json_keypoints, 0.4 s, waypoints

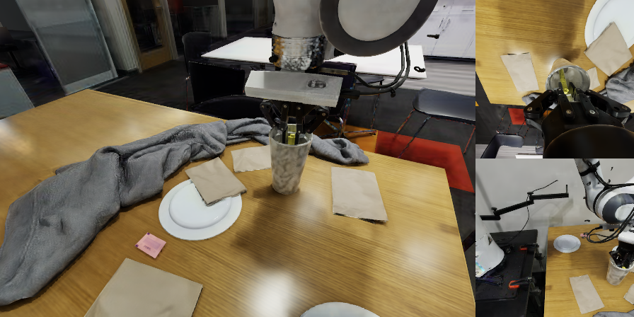R 591 -77 124, 1 -11 -99, 100 9 0, 23. Camera 483 348 396, 40 -69 -60, -88 -47 -5
{"arm": {"points": [589.7, -63.2, 243.3, 569.1, -78.8, 124.1, 612.4, -75.1, 124.1]}}

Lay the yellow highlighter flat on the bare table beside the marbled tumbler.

{"arm": {"points": [588.6, -62.2, 243.8, 569.2, -76.9, 124.5, 610.4, -73.3, 124.5]}}
